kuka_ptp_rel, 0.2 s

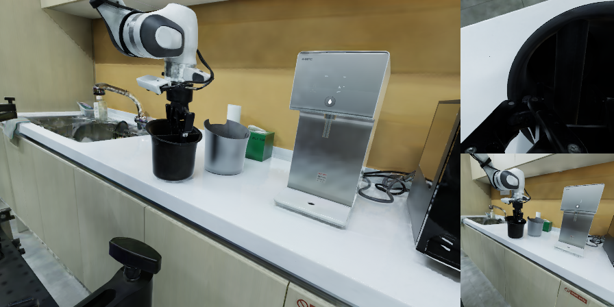R joints -2 4 2 -130 7 139 11, 548 13 129, 8 6 -99, 28 96 8, 50. Camera 64 -502 290, 80 53 -27, 57 -81 10

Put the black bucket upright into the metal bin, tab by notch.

PTP_REL {A1 0.08, A2 -0.03, A3 0.02, A4 -0.10, A5 -0.34, A6 0.24, A7 0.41}
GRIP(45.8)
